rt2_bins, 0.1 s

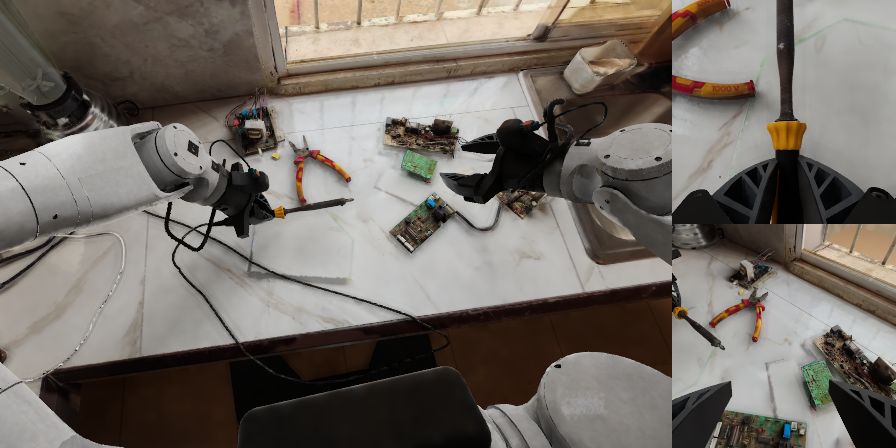R 383 -263 192, 59 50 -64, 65 -76 0, 69. L 423 83 46, -1 -44 -90, -100 1 0, 19. Camera 97 6 733, 37 -7 -92, -19 -98 0

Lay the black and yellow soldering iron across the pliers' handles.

0 128 128 128 128 128 128 57 128 128 127 128 128 128 255
